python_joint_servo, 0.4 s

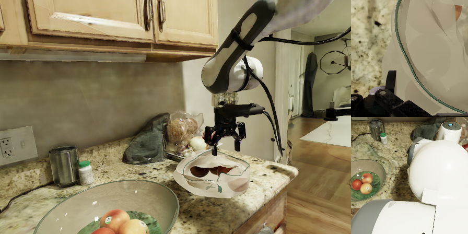R joints -14 22 -15 -109 8 131 5, 552 -291 106, -1 0 -100, 63 78 0, 88. Camera 319 390 366, 53 -83 -17, -85 -53 -6
arm.servo_j([-0.247, 0.385, -0.257, -1.907, 0.145, 2.292, 0.095])
arm.gripper.move(0.088)

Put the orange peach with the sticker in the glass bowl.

arm.servo_j([-0.261, 0.495, -0.241, -1.915, 0.188, 2.410, 0.057])
